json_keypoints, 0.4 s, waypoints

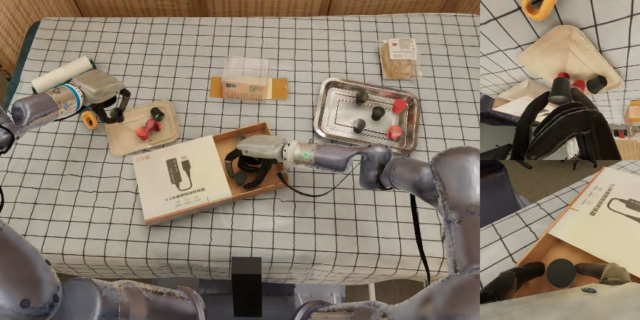R 319 37 27, -66 49 -57, 60 80 0, 33, tips -2 95 118, -16 123 141, -25 79 102, -36 79 79, -53 78 71. L 452 338 69, -28 -51 -81, 93 -37 -9, 24, tips 32 94 112, 60 116 133, 54 77 86, 61 79 67, 72 81 52. Camera -3 -1 860, 41 4 -91, 7 -100 -2
{"right": {"points": [397.7, -21.1, 95.9, 302.8, 16.0, 27.2, 334.4, 58.6, 27.0], "thumb": [-2.3, 94.7, 117.7], "index": [-15.6, 122.8, 140.5], "middle": [-25.4, 78.7, 102.2], "ring": [-36.2, 78.5, 78.7], "little": [-52.6, 78.4, 71.1]}, "left": {"points": [486.3, 399.9, 165.9, 472.6, 330.5, 66.6, 432.3, 346.4, 70.6], "thumb": [31.8, 93.7, 111.8], "index": [60.4, 115.7, 132.5], "middle": [53.7, 76.5, 85.9], "ring": [60.8, 78.9, 67.2], "little": [71.5, 80.9, 51.8]}}

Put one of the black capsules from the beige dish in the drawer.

{"right": {"points": [398.8, -22.5, 113.1, 302.2, 12.1, 44.1, 337.9, 60.0, 44.0], "thumb": [-2.2, 95.2, 116.9], "index": [-15.6, 122.2, 140.4]}, "left": {"points": [440.1, 314.8, 191.7, 408.1, 253.5, 93.1, 390.6, 263.1, 94.8]}}
